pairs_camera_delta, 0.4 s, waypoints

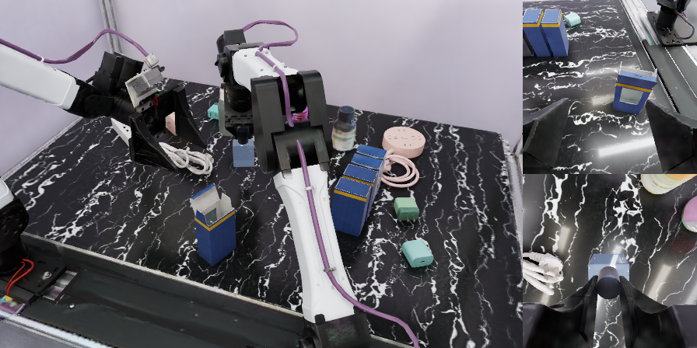R -42 -96 1002, -2 28 96, 100 -4 3, 23. L -138 -41 815, 86 39 -33, -50 51 -70, 86. Camera 651, 0 -78 -63

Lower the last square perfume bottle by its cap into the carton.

R: position x=-6 y=-18 z=-63 rotation rx=-0.8 ry=-7.3 rz=-5.7 grip=-6 | L: position x=-42 y=-40 z=+41 rotation rx=+0.1 ry=-8.0 rz=-7.5 grip=+1
